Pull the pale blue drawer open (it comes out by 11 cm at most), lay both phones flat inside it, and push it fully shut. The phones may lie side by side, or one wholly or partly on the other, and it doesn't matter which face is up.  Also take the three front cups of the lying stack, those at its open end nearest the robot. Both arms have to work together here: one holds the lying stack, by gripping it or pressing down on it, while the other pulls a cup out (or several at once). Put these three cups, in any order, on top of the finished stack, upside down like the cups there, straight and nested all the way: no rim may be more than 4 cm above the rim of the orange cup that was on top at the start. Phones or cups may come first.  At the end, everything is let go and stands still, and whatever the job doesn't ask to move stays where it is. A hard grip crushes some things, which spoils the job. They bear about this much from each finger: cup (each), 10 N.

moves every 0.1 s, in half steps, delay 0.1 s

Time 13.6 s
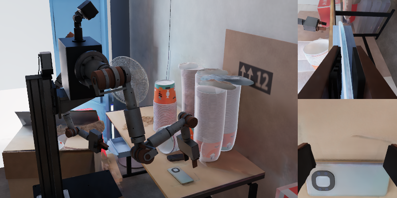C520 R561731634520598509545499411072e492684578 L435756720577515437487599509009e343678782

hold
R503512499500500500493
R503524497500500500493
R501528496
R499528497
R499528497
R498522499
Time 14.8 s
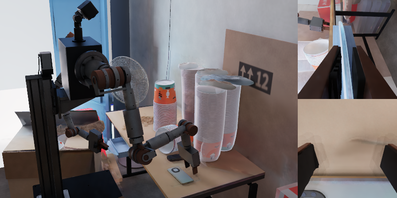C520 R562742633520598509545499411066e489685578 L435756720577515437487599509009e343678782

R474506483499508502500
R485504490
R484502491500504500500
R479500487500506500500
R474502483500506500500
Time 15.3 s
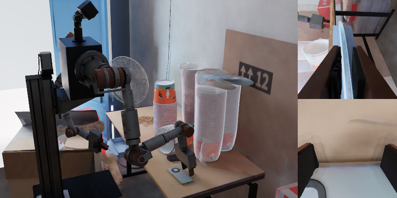C520 R557743630520598508540499408066e484686576 L435756720577515437487599509009e343678782

R477502487500506500500
R477502487500508500500
R475500488500508500500
R473500487500508500500
R477502487500508500500
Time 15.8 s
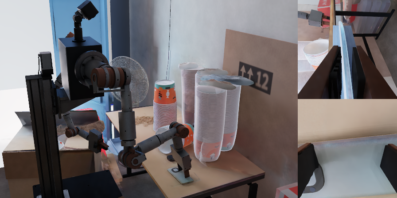C520 R551743627521598507534499406066e477687573 L435756720577515437487599509009e343678782

R477502487500508500500
R475502488500508500500
R473502487499510502500
R477500489499508502500
R476500490500508500500
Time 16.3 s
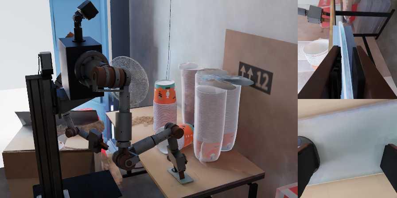C520 R545743624521598505526499403066e471687572 L435756720577515437487599509009e343678782

R474502490500510500500
R472502489500508500500
R476500490500506500500e483498484
R475500492500508500500e483498484
R475502492500508500500
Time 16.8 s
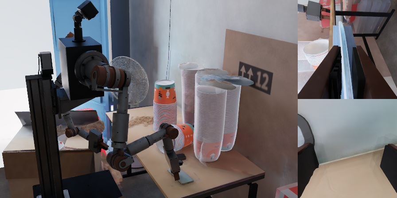C520 R539743621522598504518500402066e464687570 L435756720577515437487599509009e343678782

R473502492500508500500
R473500492500510500500
R471500491500510500500
R473502492500508500500
R484502496
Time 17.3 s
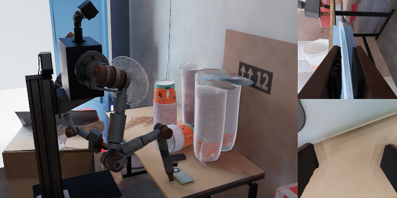C520 R532743619522598502510500401066e458687569 L435756720577515437487599509009e343678782

R496500500
R504484500
R511466500
R504440501500500500463e532500491
R494420500500500500463e727424330
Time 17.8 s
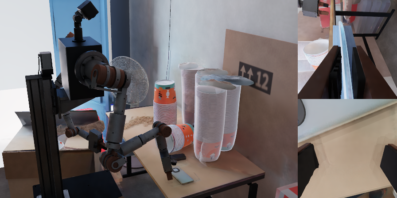C520 R530738618521598501508499400056e460686567 L435756720577515437487599509009e343678782

R498450499501498498483
R503480471492496499500e630440401
R505496483494496500500e530484480
R500500500
hold
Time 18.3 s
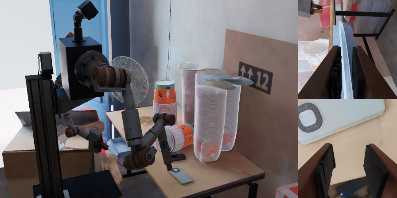C520 R531729619522597502509500400030e487677548 L435756720577515437487599509009e343678782

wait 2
R513502511502494501500e514498503
R544512537502480501500e553490513
R581518560502464501500e596476525
R612514566502458501500e621460531
R625504554501462498500e622448529
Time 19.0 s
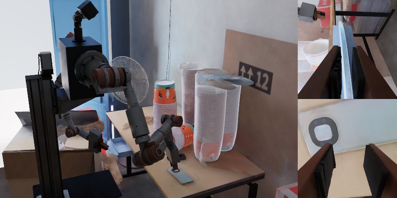C520 R541733628519598507528501404030e498674551 L435756720577515437487599509009e343678782

R616496533498470495500e601446523
R580492515498482495500e565462515
R535494505499494497500e526484506
R508498501
hold
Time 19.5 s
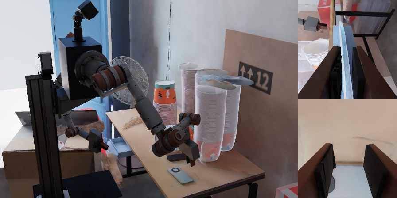C520 R561733634520597510546499411030e517665555 L435756720577515437487599509009e343678782

hold
hold
R498512499500500500535
R496524499500500500535
R496528499500500500516
R496528499
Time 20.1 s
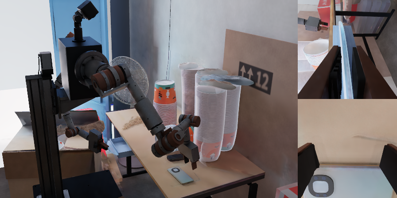C520 R561735634520597510546500411065e516665555 L435756720577515437487599509009e343678782

R498528499
R498522499
R498522499
R498526499
R498518499
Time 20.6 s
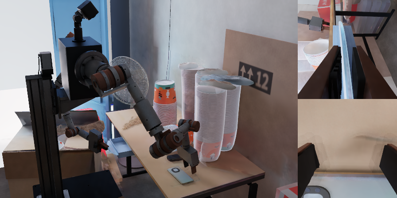C520 R561742634520597510546500411065e514667556 L435756720577515437487599509009e343678782

R490508494499504502500
R479504487500506500500
R476506484500506500500
R485504490
R487502490500504500500
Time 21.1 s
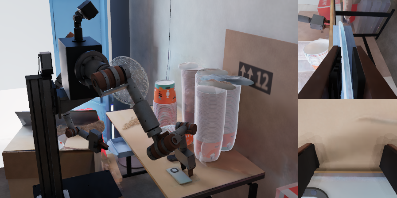C520 R556745632520598509543500410065e511668554 L435756720577515437487599509009e343678782

R479500487500508500500
R474500483500508500500
R478502485500506500500
R480502486500506500500
R477500487500508500500
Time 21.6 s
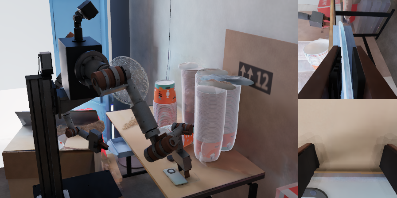C520 R551745629520598508537500407065e508669551 L435756720577515437487599509009e343678782

R474500485499510502500
R477500489500508500500
R478502489500508500500
R475502486500508500500
R473500487500508500500
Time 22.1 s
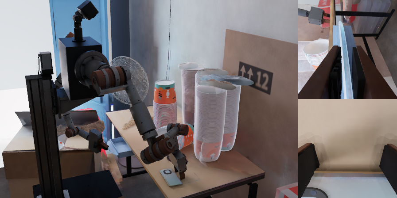C520 R545745626521598507529501404065e504669548 L435756720577515437487599509009e343678782

R477500489500508500500
R478500489500508500500
R475502488500508500500
R472502489499510502500
R478500491499508502500
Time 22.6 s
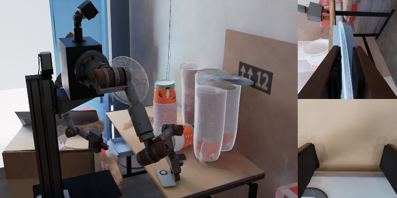C520 R539745623521598505521500402065e500670545 L435756720577515437487599509009e343678782

R477500493500506500500
R473500492500508500500
R473502492500510500500e493498491
R473502492500510500500e495496491
R473500492500508500500
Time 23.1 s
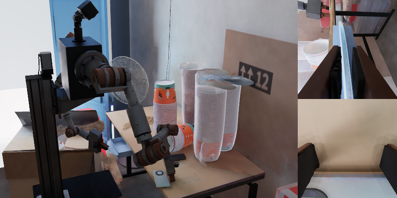C520 R533745621521598503513501401065e497670543 L435756720577515437487599509009e343678782

R475500492500508500500
R487500495
R496500499
R504482500
R510466502
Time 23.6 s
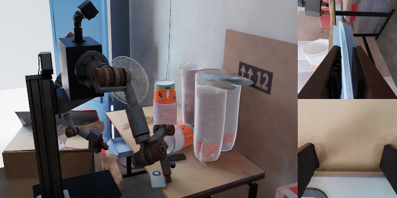C520 R529744619521598502509500400065e496670542 L435756720577515437487599509009e343678782

R508436501500500500465
R500414500500500500465e548474493
R497404501501498498484e592440489
R499402502
R507440498
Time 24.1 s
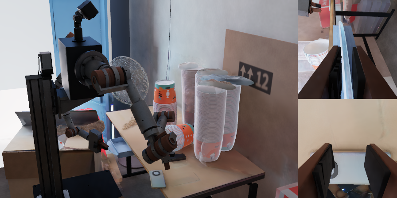C520 R527726620520598503508501400031e509662540 L435756720577515437487599509009e343678782

R520472488e558442501
R505494498
R500500500
hold
hold
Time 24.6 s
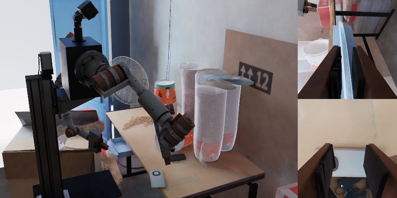C520 R528721619521598502510500400030e526646541 L435756720577515437487599509009e343678782

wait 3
R490500492496496494500
R483500484492490488500
R481498484493486486500
R487496489494488489500
R485496488492488488500
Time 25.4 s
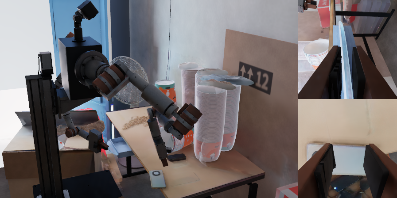C520 R524721616527596499515494401030e534638546 L435756720577515437487599509009e343678782

R482496486493488486500
R481496488493486486500
R487498490492488488500
R482498491494488489500
R477500487494486489500e523494578
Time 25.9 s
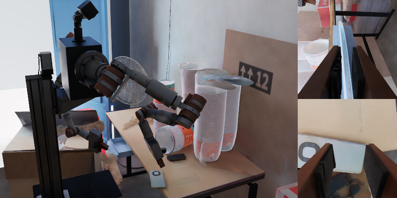C520 R519721612538592495523485404030e543634561 L435756720577515437487599509009e343678782

R479498487492484488500
R481498488492488488500
R481500488492488488500
R477502487492486488500
R472504484492486488500
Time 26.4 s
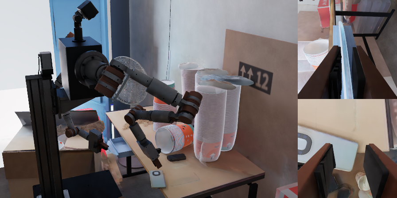C520 R515720608550586494532475408030e545637577 L435756720577515437487599509009e343678782

R478504489493490491500e486532546
R479504487491488490500e481534553
R479504487489484485500
R477506489491484486500
R477510489490482483500
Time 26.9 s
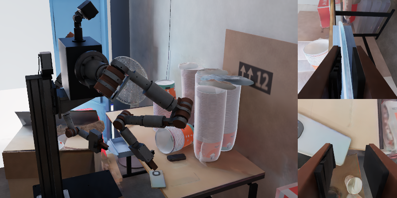C520 R510721604561579493538463415030e539648589 L435756720577515437487599509009e343678782

R477514487485478479500
R484510491491486490500e470530544
R487512495492488488500e470524544
R493514495487480478500
R484520496485476479500
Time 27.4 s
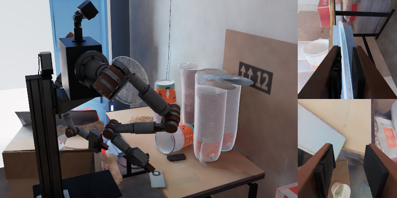C520 R507724601574567495543448426030e529658599 L435756720577515437487599509009e343678782

R487520495483478478500
R487520495484478476500
R487520495485476477500
R488522493485476479500
R488520493485478479500
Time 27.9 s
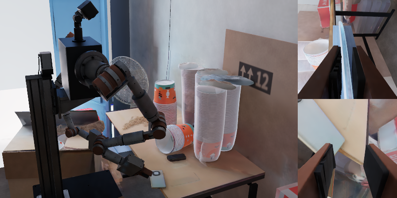C520 R504729600587549504543429445030e515669605 L435756720577515437487599509009e343678782

R487520495485478477500e443530514
R489520496484478476500e442530511
R489520496484478476500
R487520495485478477500
R487520495485476477500
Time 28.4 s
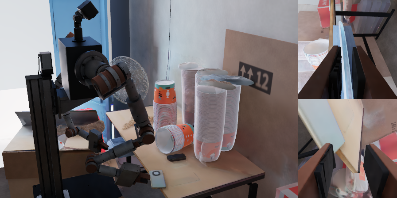C520 R503734598594531516535413465030e501677606 L435756720577515437487599509009e343678782

R487520495485476477500
R488520493484478476500
R490518494485480479500
R491512496492488488500
R493510497492488488500
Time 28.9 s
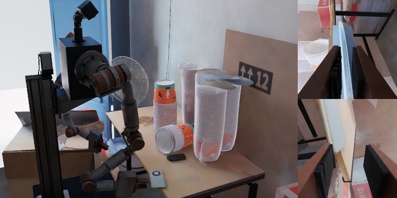C520 R501739596594514532521404483030e488683602 L435756720577515437487599509009e343678782

R493512497489484485500
R493512495491486486500e477510467
R498512499494490489500e486508471
R503512499493492491500
R504510501495492491500
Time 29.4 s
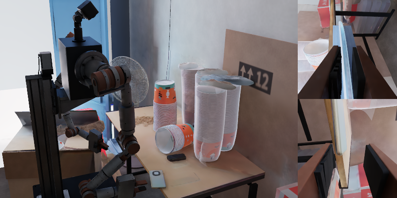C520 R500742597591506541511401492030e483685597 L435756720577515437487599509009e343678782

R504510501495492491500
R502508501496494494500
R502506501497496497500
R504504501497496497500
R506504502
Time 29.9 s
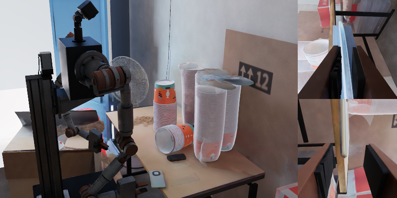C520 R501744597589503546505400496030e481686594 L435756720577515437487599509009e343678782

R505504504499498497500
R503504503
R504504501499498497500e504500484
R504504501e507500483
R504502500498498499500
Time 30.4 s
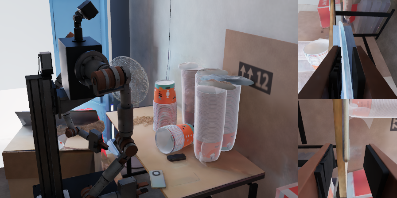C520 R502745598587502548503400497030e481686593 L435756720577515437487599509009e343678782

R502502501
R502504501499498497500
R504504501
R504502501
R504502501499498497500
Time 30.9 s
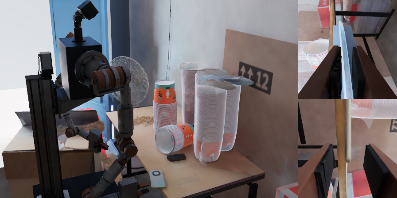C520 R503746598587501549502400498030e481686591 L435756720577515437487599509009e343678782

R504502501
R502504501498498499500
R501504503
hold
Re504500489
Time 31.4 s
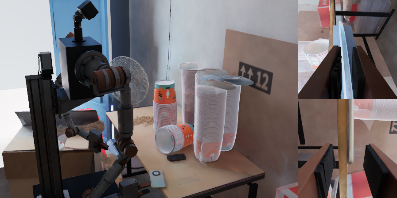C520 R503747599586501550501400500030e481686591 L435756720577515437487599509009e343678782

Re504500489
hold
hold
hold
hold
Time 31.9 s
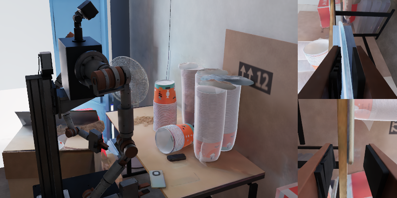C520 R503747599586500551501400500030e481686590 L435756720577515437487599509009e343678782

hold
hold
hold
R510498506
R521494513
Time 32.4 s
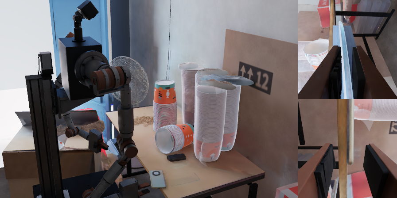C520 R503747599586501551501400500030e481686590 L435756720577515437487599509009e343678782

R518496509
R518498509
R521500513
R524500516
R525498514
